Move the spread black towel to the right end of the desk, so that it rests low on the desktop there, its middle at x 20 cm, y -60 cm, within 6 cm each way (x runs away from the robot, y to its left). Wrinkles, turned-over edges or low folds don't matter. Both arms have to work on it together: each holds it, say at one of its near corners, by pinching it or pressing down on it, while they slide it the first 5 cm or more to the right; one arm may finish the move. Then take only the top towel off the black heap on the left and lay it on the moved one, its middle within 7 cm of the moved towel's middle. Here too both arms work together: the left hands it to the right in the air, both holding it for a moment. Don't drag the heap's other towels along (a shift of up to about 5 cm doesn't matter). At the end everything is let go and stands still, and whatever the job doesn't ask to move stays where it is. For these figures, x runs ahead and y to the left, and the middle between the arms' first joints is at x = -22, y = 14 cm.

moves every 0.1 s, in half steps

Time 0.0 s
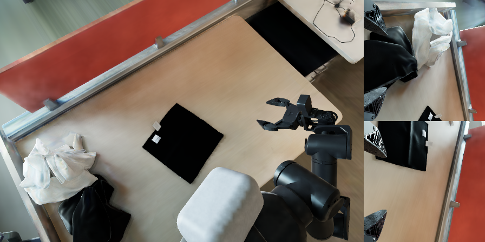C569 R576722350432559544552497585092e612705241 L397724218480560578597501524092e489705150

L500500504e499500502
L501504519503502499500e495504504
L499508541505504499500e489508507
L501512563508504498500e484510512
L506514582511506497500e481514517
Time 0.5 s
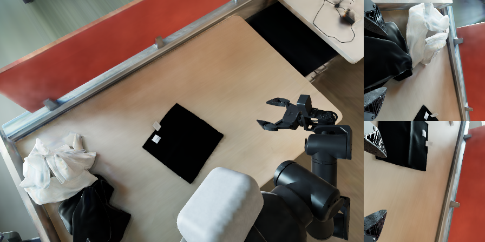C569 R576722350432559544552497585092e612705241 L397726227482557580598499522092e487706152

L513516600514510496500e476516521
L521516616515510495500e472518525
L530518628513512494500e467518529
L540518639513514494500e463520532
L555518645511516493500e462518533
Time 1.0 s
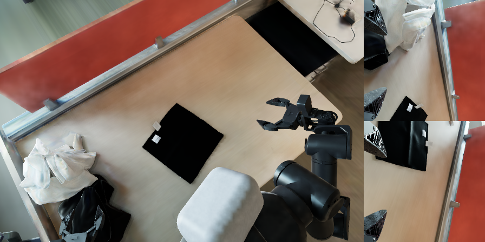C569 R576722350432559544552497585092e612705241 L403730258492548588599493513092e479710159

L570520647509516492500e461518535
L583520648507518492500e462516538
L598524642505518491500e461514540
L611526636503520495500e462512538
L623534622499520495500e462510538
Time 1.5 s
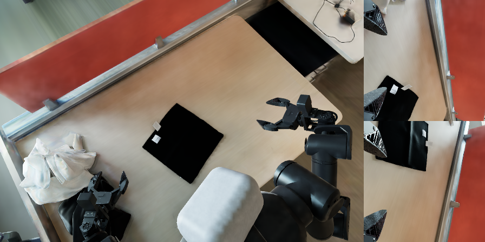C569 R576722350432559544552497585092e612705241 L425736293506544590599488499092e470714168

L632536607496522495500e462508538
L638542589492522498500e463504536
L637548570490520501500e464502534
L638554550488520505500e466500531
L634560532485520505500e469500530
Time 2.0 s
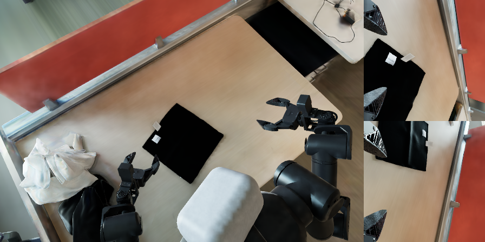C569 R576722350432559544552497585092e612705241 L457748311520551584598488485092e461715176

L625562515484520507500e470498529
L613564501485518510500e472496525
L600564487486516513500e474496522
L587564477486516513500e476496518
L574562471486514513500e478494517
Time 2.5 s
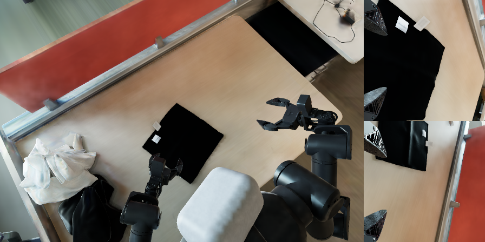C569 R576722350432559544552497585092e612705241 L482763310524563574596495473092e454714181

L559556470487512511500e480496514
L548548470490512510500e484496512
L532538472492508509500e487496506
L523530476493506508500e490496506
L513518485495504504500e494498503
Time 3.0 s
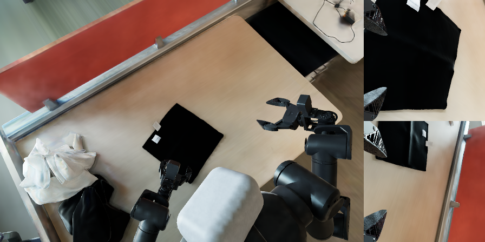C569 R576722350432559544552497585092e612705241 L491773304524570567594499466092e451713184

L505508496e497500501
hold
hold
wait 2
R496502502e500500500
R489506507501502503500e499502502
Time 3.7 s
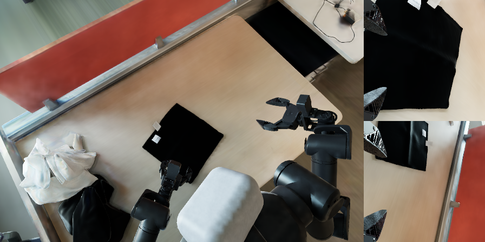C569 R575722351432558544553497585092e612705242 L492774303524571566594500466092e451713184

R477512516501504503500e497504505
R465520524501504505500e495506509
R451524529500506507500e494508510
R441532530499508509500e493508512
R429536531499508509500e490508513
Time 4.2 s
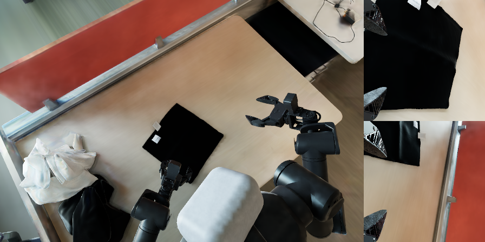C569 R565728358433554550559499581092e611706243 L492774303524571566594500466092e451713184

R424544528498508508500e490510513
R417548524496508507500e489510515
R412556516496510507500e488510514
R405560508494510506500e487510511
R405564496492510502500e488510514
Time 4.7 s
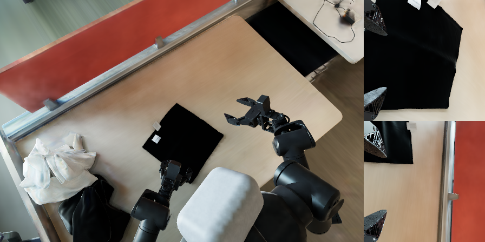C569 R545741364436553556568504573092e608709247 L492774303524571566594500466092e451713184

R406564487491510499500e487510515
R407566476489510498500e486510513
R412568465490508497500e486510513
R417566456490506494500e487508511
R423564449491506492500e489508512
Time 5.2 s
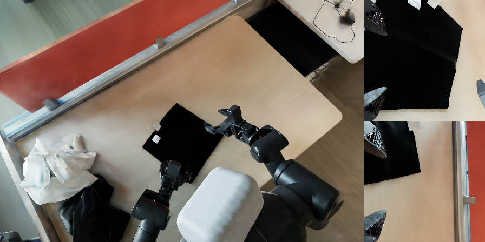C569 R526757359444559558575507566092e605711249 L492774303524571566594500466092e451713184

R431556444492504491500e490506510
R440554440492502491500e491506508
R450546443493502489500e491506508
R459542444493502489500e492506507
R466532450496500491500e493504505
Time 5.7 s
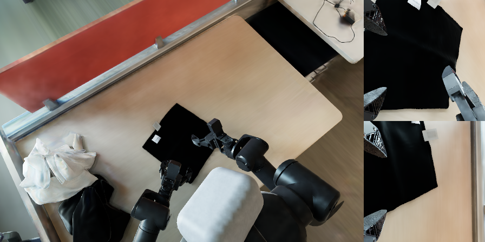C569 R513770344453568557579502562092e602712251 L492774303524571566594500466092e451713184

R476528458496500491500e495502504
R484520468497500494500e496502502
R488510481e499502502
R496504491e500500500
hold
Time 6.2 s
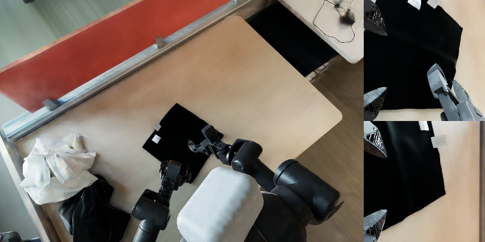C569 R510774339456571555579501562092e602713251 L492774303524571566594500466092e451713184

hold
hold
hold
R500504500501500498462 L500504500500500500460
R496510502501500498462 L502508501500500500460
R495514504500500500468 L501512503500500500460
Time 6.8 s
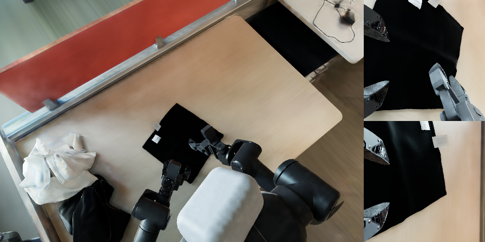C569 R510775339456571556579500562065e602713252 L492775303524571566594500466065e451713184

R498510503500500500484e514496524 L501510503500500500460
R500508500e520496525 L499508502500500500474
R502508501 L502506501502500501485
R500508500 L500506500502500501494
R499512502 L501508498
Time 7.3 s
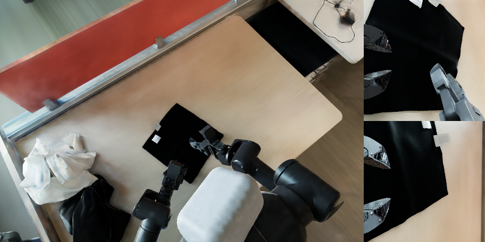C569 R510776339457571556579500562055e604712255 L492776304524570567594500466033e451713184

R495514504 L498510499
R495514504e508498523 L501510498
R495512504e508498526 L502510501
R499514506 L503512502
R497512505 L502510504
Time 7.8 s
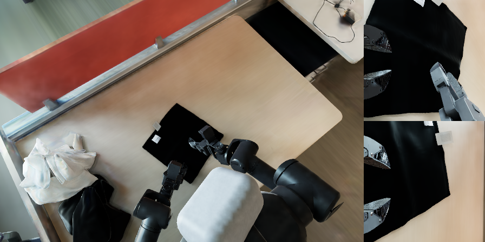C569 R509780340456571556579500562055e604712258 L492779304524571567594500466033e452713185

R495508504 L503508506
R495508504 L503506506
R499508502 L502506501
R501506498 L501504498
R502506497 L499504497
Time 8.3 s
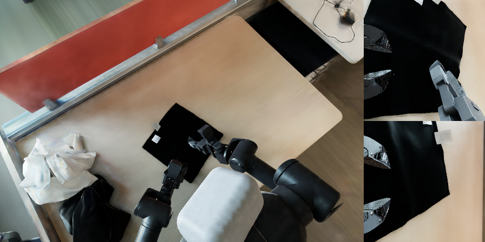C569 R508780341456570556579500562055e604712259 L492779305524570567594500466033e452714186

R502506497 L499504497
R500500500 L500500500
hold
hold
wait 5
R510500506 L510500506
